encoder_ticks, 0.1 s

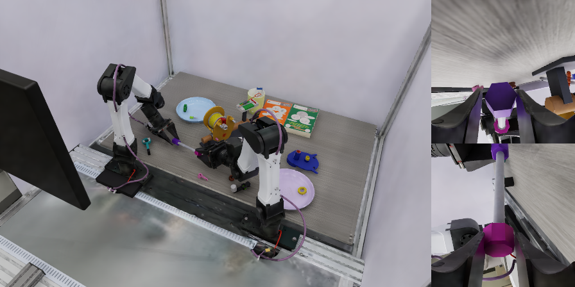R joints 54 103 21 65 -15 88, 168 60 86, 34 90 -27, -13 -25 -96, 26. L joints 10 95 44 -44 32 -59, 223 226 38, 1 -54 -84, 94 -28 20, 27. Camera -623 -412 1006, 65 33 -69, 45 -89 0
2657,3221,2292,2788,1882,3046,26,2164,3132,2547,1548,2411,1380,27

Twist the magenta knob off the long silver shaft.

2662,3186,2304,2727,1891,2890,0,2160,3137,2555,1538,2403,1375,0
